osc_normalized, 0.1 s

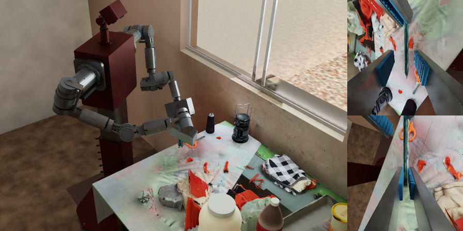R 397 -44 123, -14 39 -91, 97 -14 -21, 8. L 395 33 141, 42 -38 -82, -86 13 -49, 33. Camera 881 -1473 1324, -28 77 -56, 94 34 0

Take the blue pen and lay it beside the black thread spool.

[0.000, 0.000, 0.000, 0.000, 0.000, 0.000, 0.93, 0.000, 0.000, 0.000, 0.000, 0.000, 0.000, 0.15]
